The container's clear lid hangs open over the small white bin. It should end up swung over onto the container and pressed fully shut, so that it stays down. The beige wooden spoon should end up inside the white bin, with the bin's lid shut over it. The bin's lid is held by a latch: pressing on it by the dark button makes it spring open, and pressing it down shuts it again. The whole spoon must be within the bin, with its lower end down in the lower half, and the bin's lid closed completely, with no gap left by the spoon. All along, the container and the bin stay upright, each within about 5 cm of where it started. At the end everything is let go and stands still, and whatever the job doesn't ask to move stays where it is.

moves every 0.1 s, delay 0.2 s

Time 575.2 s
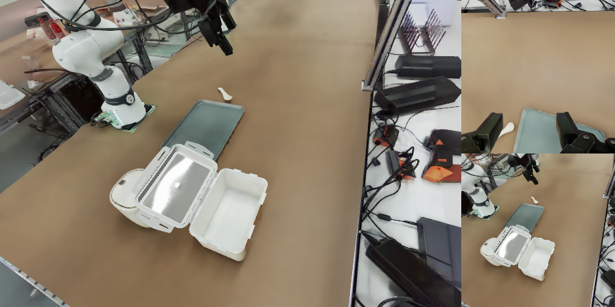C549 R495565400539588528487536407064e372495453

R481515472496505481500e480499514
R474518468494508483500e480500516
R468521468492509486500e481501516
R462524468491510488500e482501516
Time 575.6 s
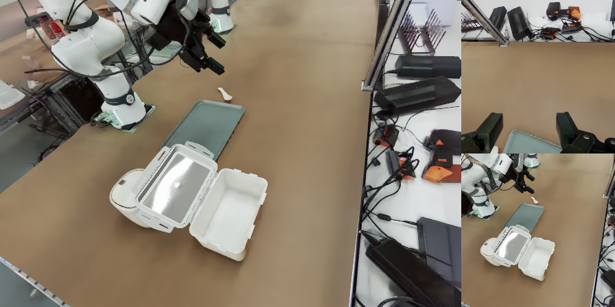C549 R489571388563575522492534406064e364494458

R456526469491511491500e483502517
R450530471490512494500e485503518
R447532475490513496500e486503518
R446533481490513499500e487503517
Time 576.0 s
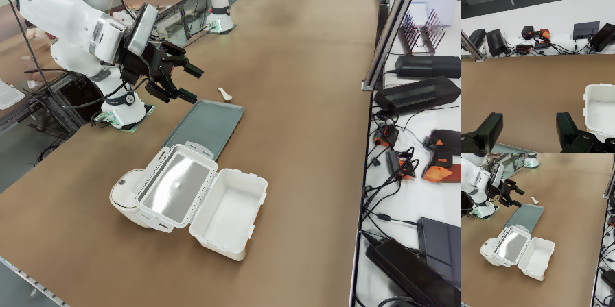C549 R471582374575566501481523405064e357495465

R445534487491512501500e488504517
R447532492493511503500e490504516
R449531496494510503500e492504514
R454528499495508504500e493504513
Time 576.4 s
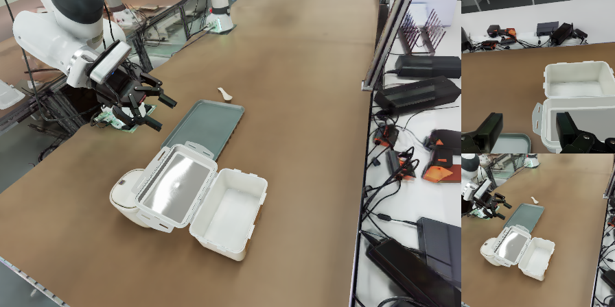C549 R447596366573565478463511408064e352496471

R461524502496507504500e494503511
R468519503497506504500e495503509
R478512503498504503500e496502507
R487507502e498501504
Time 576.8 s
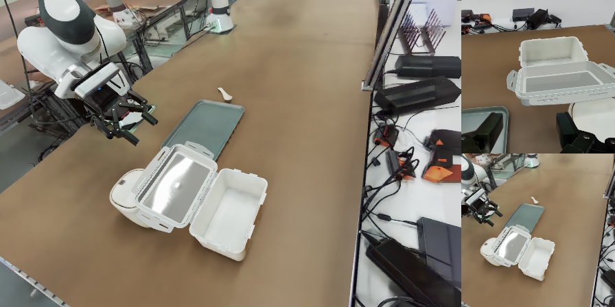C549 R428608366565568466452502412064e350497476

R496502500e499501502
hold
hold
hold
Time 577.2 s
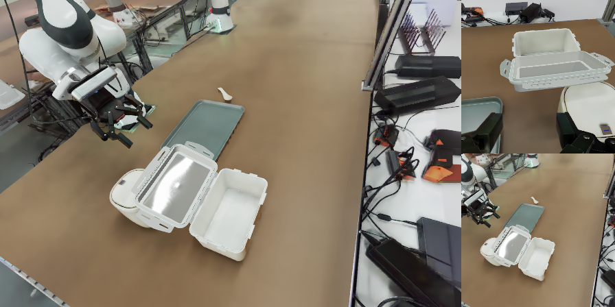C549 R424611367563569463450500414064e349497477

hold
R505509499499500498460
R509518497498499497460
R511526495498499497460
R512525493498499497460
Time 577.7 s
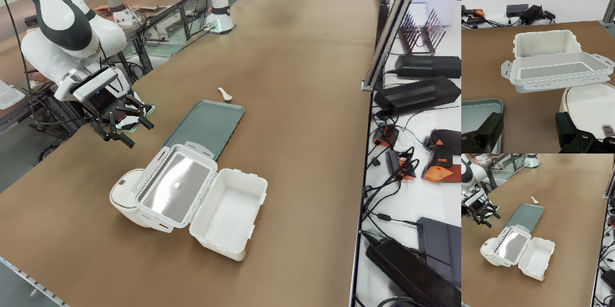C549 R425613367564567463450500413059e351497475

R512523494497499496460
R511524494497500496460
R513522491498500497466
R517519490498499498473
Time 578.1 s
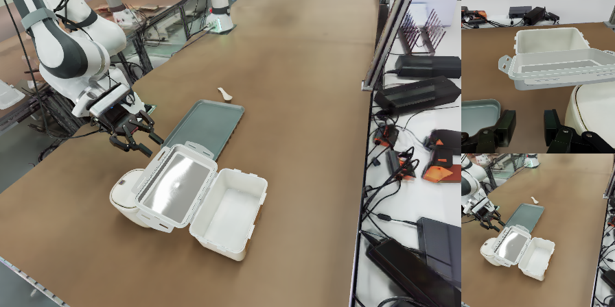C549 R430624365568563462452500413031e360494460

R520514487499499499480
R521511486500501500486
R522506486500501500493
R521504487
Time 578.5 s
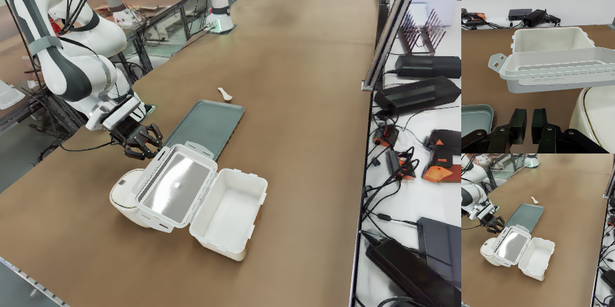C549 R437631361570560462452500412004e369495448

R513495491
R507487495
R503480498501500502500
R502478497502499504500
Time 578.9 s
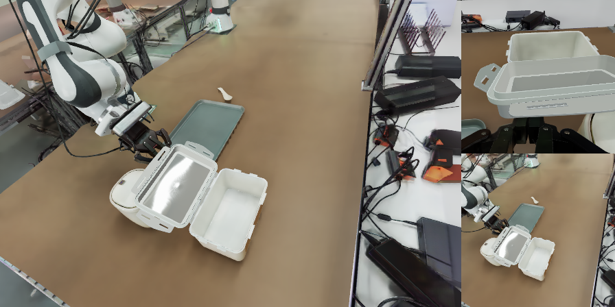C549 R444631356570560461452500413000e374496443

R502478494504499506500
R502478493504500507500
R502477491505500508500
R503477490505500509500
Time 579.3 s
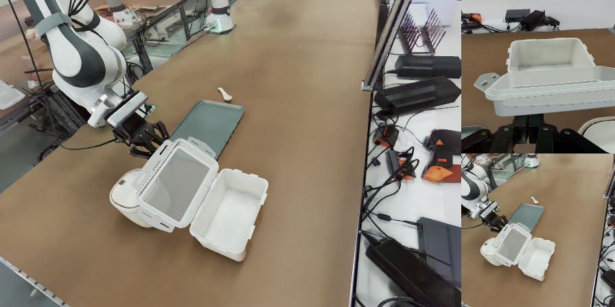C549 R445622353567565463452499412000e371495449

R505477487506499510500
R507479486506499510500
R508481485506499510500
R509480483505499510500
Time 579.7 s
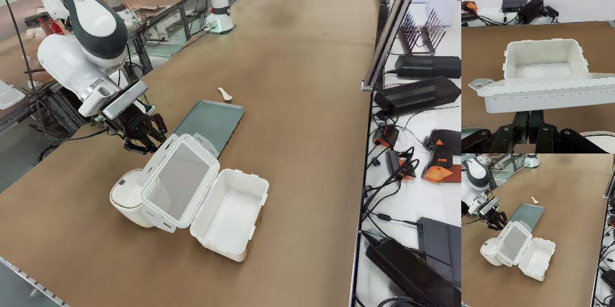C549 R447612349558575469453499412000e369494452

R512483483505499510500
R514487482505499510500
R516490482505499510500
R517490482505499510500
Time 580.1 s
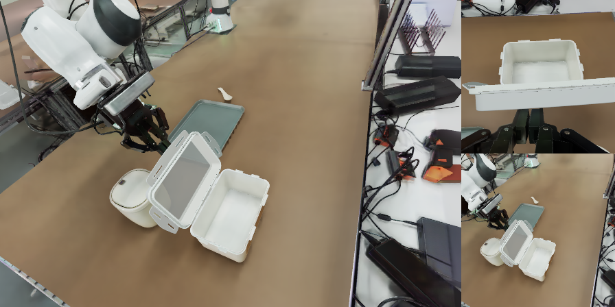C549 R452604342548584475455500411000e371495450

R519492483505499510500
R520493482505499511500
R521497483505499511500
R522499483505499511500
